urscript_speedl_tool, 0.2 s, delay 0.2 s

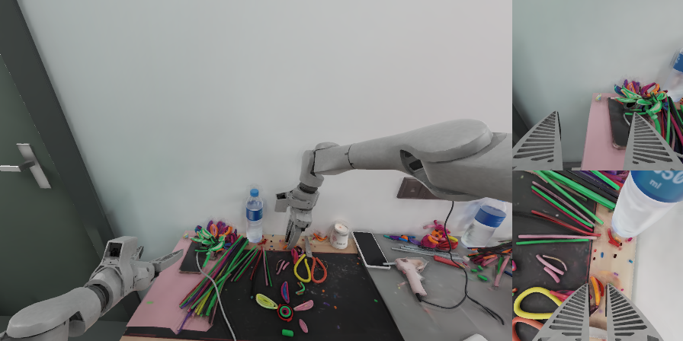R 126 591 565, -17 99 -1, -6 0 100, 28. L -293 518 458, 8 47 88, 100 0 -9, 118. Base. Camera 615, 0 46 89, 100 0 0

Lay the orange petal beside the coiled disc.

speedl(in_tool([0.002, 0.001, 0.013, 0.01, 0.01, 0.01]), a=5) # right
rq_move(195) # right
speedl(in_tool([0.000, 0.000, 0.000, 0.00, 0.00, 0.00]), a=5) # left
rq_move(3) # left
set_base([0.000, 0.000, 0.00])
